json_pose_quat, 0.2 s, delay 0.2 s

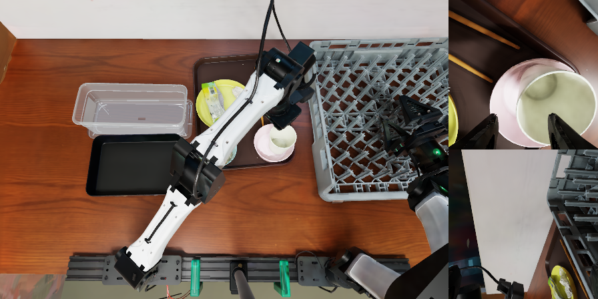R 357 -362 225, 94 30 -16, -13 -13 -98, 91. L 382 -109 129, 4 -22 -98, -77 -63 11, 35. Camera 64 36 792, 33 1 -94, 1 -100 0
{"right": {"position": [0.357, -0.362, 0.225], "rotation": [0.505, -0.634, 0.423, -0.406], "gripper": 0.091}, "left": {"position": [0.382, -0.109, 0.129], "rotation": [0.090, 0.900, -0.421, 0.066], "gripper": 0.035}}

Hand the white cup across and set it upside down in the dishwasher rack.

{"right": {"position": [0.357, -0.362, 0.224], "rotation": [0.505, -0.634, 0.423, -0.405]}, "left": {"position": [0.382, -0.108, 0.094], "rotation": [0.073, 0.898, -0.431, 0.053], "gripper": 0.036}}
